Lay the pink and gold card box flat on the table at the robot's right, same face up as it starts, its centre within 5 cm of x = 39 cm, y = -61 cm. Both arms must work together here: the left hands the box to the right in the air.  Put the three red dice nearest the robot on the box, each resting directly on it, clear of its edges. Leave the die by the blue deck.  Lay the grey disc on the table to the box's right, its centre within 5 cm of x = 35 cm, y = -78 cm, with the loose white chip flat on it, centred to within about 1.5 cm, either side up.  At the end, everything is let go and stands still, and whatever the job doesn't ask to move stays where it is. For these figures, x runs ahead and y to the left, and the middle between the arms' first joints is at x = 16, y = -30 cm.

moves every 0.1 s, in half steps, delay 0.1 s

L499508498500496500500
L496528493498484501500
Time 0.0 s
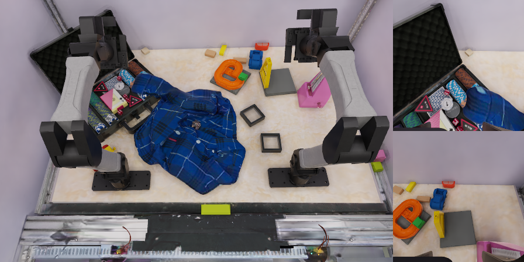C561 R580681424499566575600500501074 L426683423498569572600502501074

L491556484498466501500
L483592472498446501500
L479622458498432501500
L469626453505422503500
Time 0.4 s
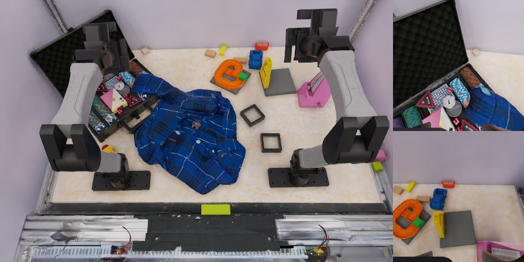C561 R580681424499566575600500501074 L426692420485569571598502519074

L460612454516418503500
L457590457525420507500
L460564464530430508500
L466540477527448506500
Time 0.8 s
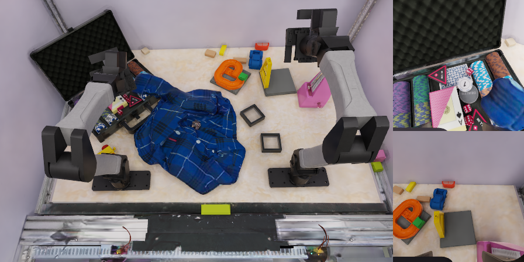C561 R580681424499566575600500501074 L422709412459565564586504550074

L476520489520466504500
L482510495513478502500
L490510495507488502500
L495516491501492502500
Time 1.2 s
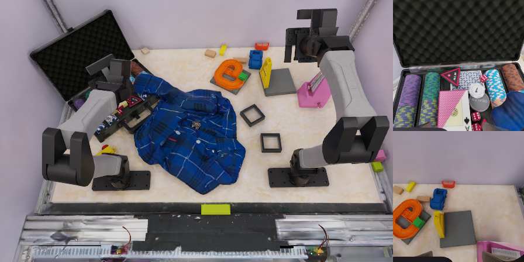C561 R580681424499566575600500501074 L419709412450558564579499561074

L496520487
L498522486
L498522486
L499516490
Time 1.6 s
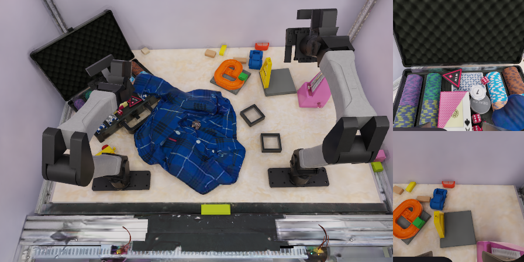C561 R580681424499566575600500501074 L419711411449558563578500563074

L499508496
hold
hold
hold
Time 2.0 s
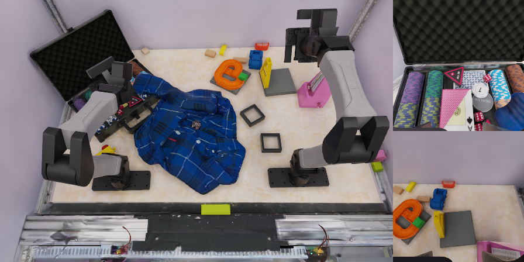C561 R580681424499566575600500501074 L419711411448558563577500563074

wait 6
L491520511
L481536520498498501500
L481536520
L483530520
L489522524
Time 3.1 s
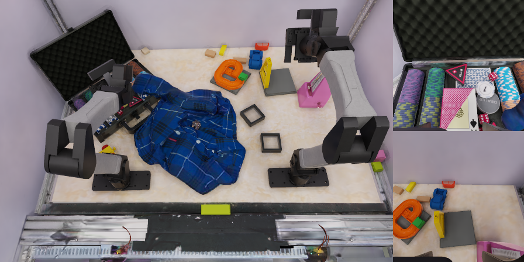C561 R580681424499566575600500501074 L416717412446559560576503565074

L489522526505502496500
L490526522
L495516516
L497512516
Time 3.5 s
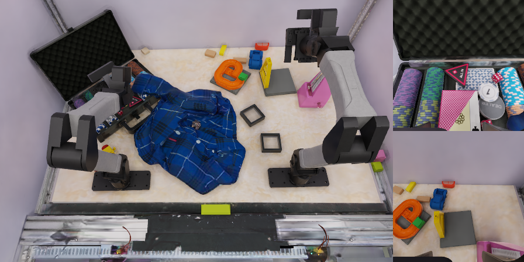C561 R580681424499566575600500501074 L415721414446559560575502566074

L497510516
L496510514
L495512512
L493512511
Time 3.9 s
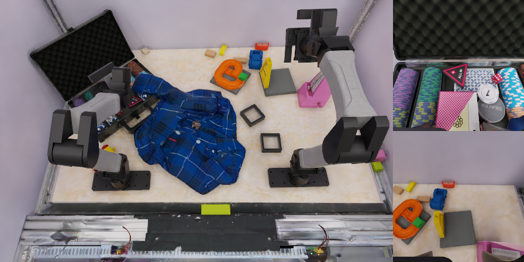C561 R580681424499566575600500501074 L415723415446558561576501565074

L493514511
L492516509
L496512508
L495510504
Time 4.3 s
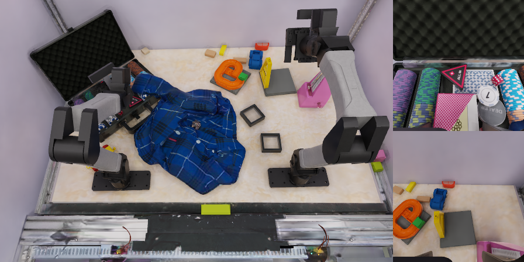C561 R580681424499566575600500501074 L414724417447557562576500565074

L496508501
L496508499
L496508499
L496508499
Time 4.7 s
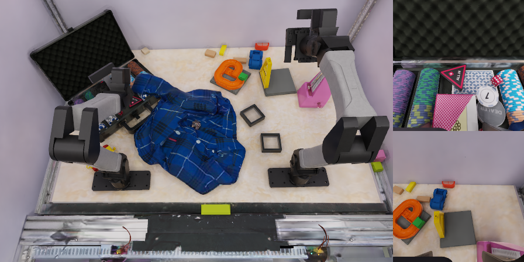C561 R580681424499566575600500501074 L414724417447557562576499565074

L496508499
L497506497
L499506496
L498504494
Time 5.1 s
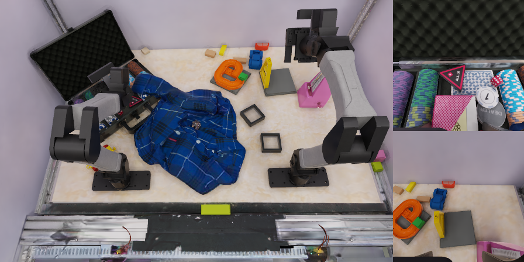C561 R580681424499566575600500501074 L414724417448558563577499564074

L498504494
L498504494498500501474
L498504494498500501474
L501502497498500501485
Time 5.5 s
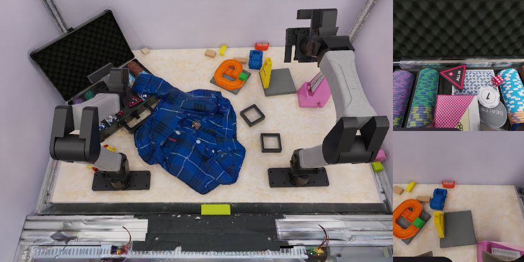C561 R580681424499566575600500501074 L413725417448558562577500564063

L501502497498500501486
L501502497498500501486
L501502497498500501486
R487502491493508504500 L502472499
R474502485488516508500 L503442501
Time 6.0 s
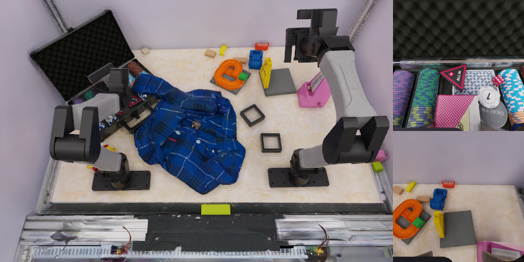C561 R580681424499566575600500501074 L413725417448558562577500564063

R466506477482522510500 L501416504
R462520466472530511500 L507390508
R464536459462536512500 L514370517510500499490
R477544461463534509500 L514384519515500500490
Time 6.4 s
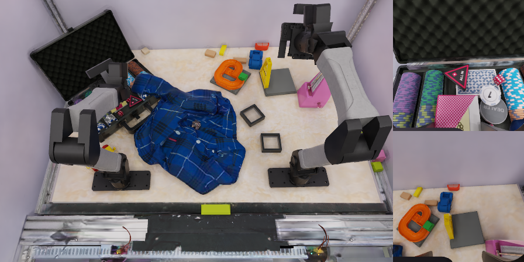C561 R572677422501568573600507493074 L413717416447562558577505564063

R476546455459538511500 L526398511515506500490
R473544448457542511500 L537414503512510498490
R463540447456546514500 L549420502512522498490
R459542443456548514500 L557416508518532497490
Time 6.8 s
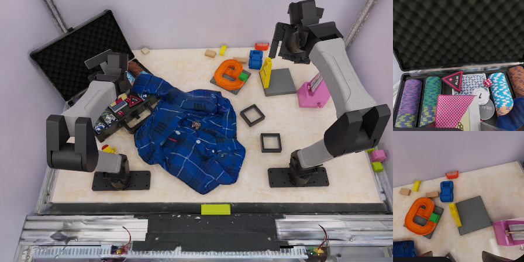C561 R565678419505577563597513478074 L418710415451563560580506560063

R463546442454550512500 L571422507520544496490
R465548440452550513500 L585432505520550496490
R467548441454550512500 L595444502518554497490
R467546441453550510500 L595458496513554496490
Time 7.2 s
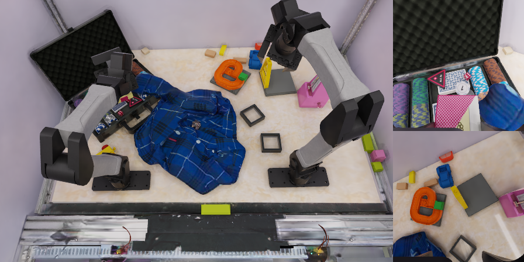C561 R557682414508587549589516457074 L429703414467561572591503540063

R468544443455548510500 L594470492511552496490
R464542446455548512500 L595472489513552496490
R462544445454546514500 L598470491513554494490
R456544445455546516500 L596464493517552493490
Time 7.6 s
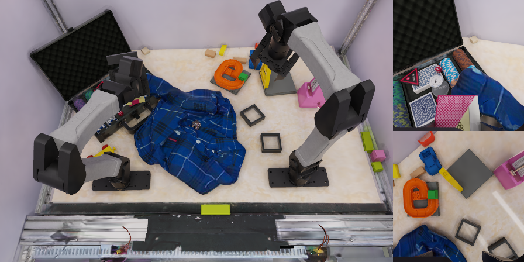C561 R552685409511594533576514437074 L442704410487563577599503514063

R451544444455544516500 L600458498518552490490
R449542445455544516500 L604456497520554490490
R460536452460538512500 L604454499519554488490
R471530459466530511500 L605452501521554487490
